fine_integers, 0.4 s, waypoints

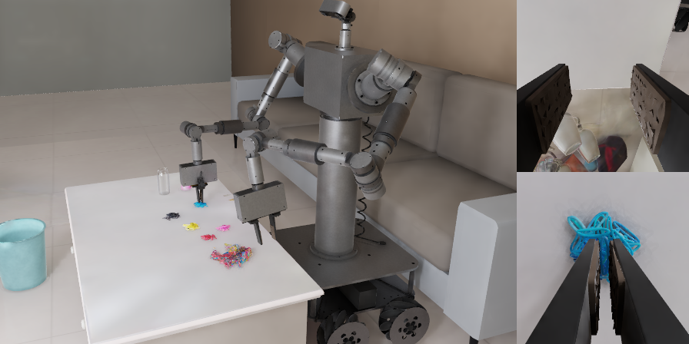R 427 -322 31, -3 -4 -100, 100 3 -3, 5. L 378 339 159, -13 11 -99, -99 -7 13, 40. Camera 895 1678 897, -32 -88 -34, -94 34 0
42702,-32171,3108,21826,22575,-767,501,37834,33937,15927,22764,-21333,-2704,3981

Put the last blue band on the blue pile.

42723,-32166,2768,21828,22566,-778,2118,37851,33930,15924,22735,-21358,-2701,3959
